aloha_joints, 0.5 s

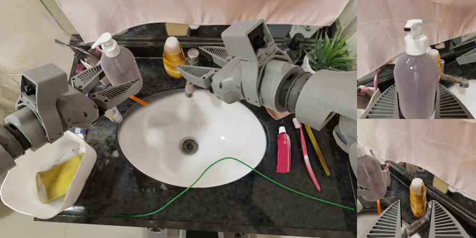R joints -69 -9 -19 -115 -9 -66 39, 616 41 142, 58 59 -56, 71 -71 0, 59. L joints 96 65 7 -116 -56 21 -6, 586 207 124, 76 -47 -45, -53 -85 0, 74. Camera 332 44 550, 33 5 -94, 5 -100 -4
[1.682, 1.136, 0.120, -2.023, -0.985, 0.364, -0.106, 0.62, -1.208, -0.162, -0.337, -2.000, -0.158, -1.146, 0.685, 0.49]

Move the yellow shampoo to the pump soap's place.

[1.682, 1.138, 0.118, -2.023, -0.987, 0.364, -0.105, 0.56, -1.133, -0.071, -0.373, -1.739, -0.161, -0.989, 0.613, 0.50]
